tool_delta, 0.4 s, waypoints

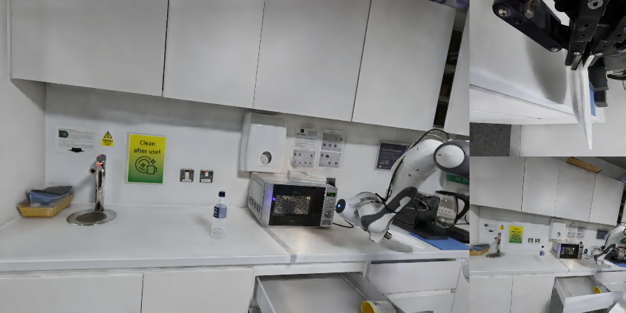R 819 434 1084, 88 43 19, 42 -90 9, 6. Camera 509, 1 11 99, 99 -11 0

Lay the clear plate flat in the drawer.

R454453398494486515494
